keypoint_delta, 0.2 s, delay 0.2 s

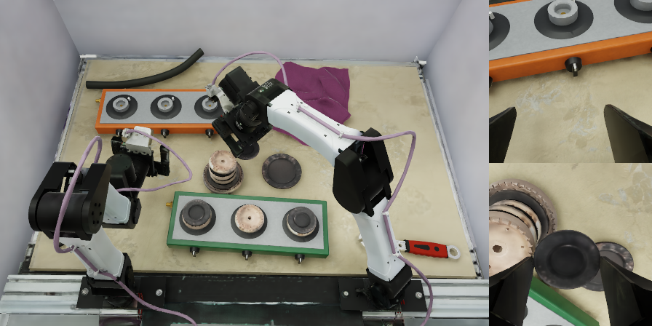R 12 853 535, -25 93 28, 74 0 68, 68. L -243 895 545, 14 22 97, 99 7 -16, 88. Camera 962, 1 87 49, 100 -1 0

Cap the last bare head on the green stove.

R556487530500490540497492506 L500500500
